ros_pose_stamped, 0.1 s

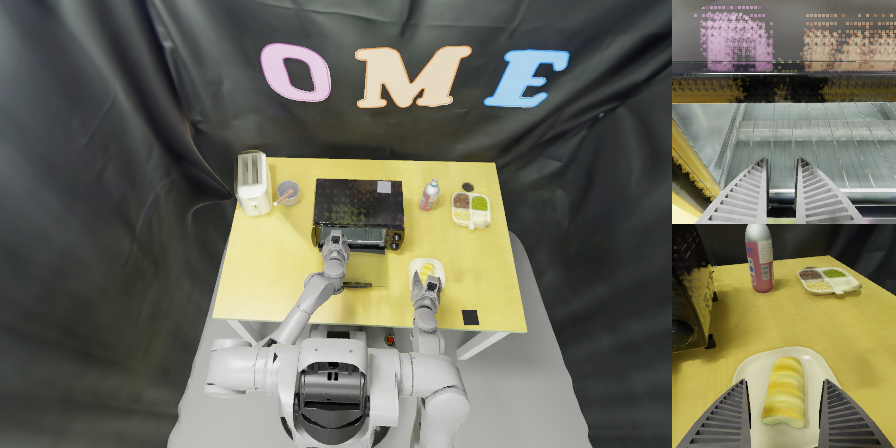R 437 -343 62, 76 -22 -61, -28 -96 0, 78. L 595 14 85, 79 -1 -61, -1 -100 0, 30. Camera -118 -12 1451, 49 2 -87, 3 -100 -1
right_pose: {position: {x: 0.4369, y: -0.3426, z: 0.0622}, orientation: {x: 0.888, y: -0.126, z: 0.438, w: 0.061}}
right_gripper: {position: 0.0783}
left_pose: {position: {x: 0.5948, y: 0.0140, z: 0.0851}, orientation: {x: 0.899, y: -0.005, z: 0.439, w: 0.001}}
left_gripper: {position: 0.0295}

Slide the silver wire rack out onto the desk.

right_pose: {position: {x: 0.4370, y: -0.3425, z: 0.0624}, orientation: {x: 0.888, y: -0.125, z: 0.439, w: 0.060}}
right_gripper: {position: 0.0801}
left_pose: {position: {x: 0.5867, y: 0.0142, z: 0.0860}, orientation: {x: 0.899, y: -0.005, z: 0.439, w: 0.001}}
left_gripper: {position: 0.0196}
